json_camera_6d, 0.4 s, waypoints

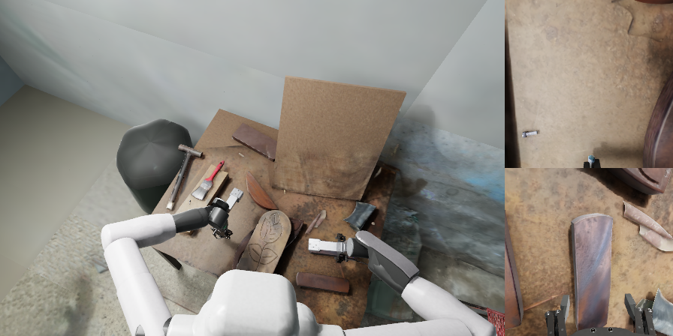R 340 320 1184, 1 26 96, 14 -96 26, 70. L -124 281 1239, -3 50 87, 89 41 -20, 4. Camera 1260, 2 -49 -87
{"right": {"position": [0.340, 0.320, 1.184], "rotation": [-0.991, -0.130, 0.046, 0.137, -0.956, 0.258], "gripper": 0.070}, "left": {"position": [-0.124, 0.281, 1.239], "rotation": [0.453, -0.765, 0.457, 0.891, 0.406, -0.204], "gripper": 0.004}}

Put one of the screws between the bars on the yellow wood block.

{"right": {"position": [0.339, 0.320, 1.185], "rotation": [-0.991, -0.129, 0.045, 0.136, -0.957, 0.257], "gripper": 0.070}, "left": {"position": [-0.124, 0.272, 1.222], "rotation": [0.452, -0.770, 0.450, 0.892, 0.403, -0.206], "gripper": 0.000}}
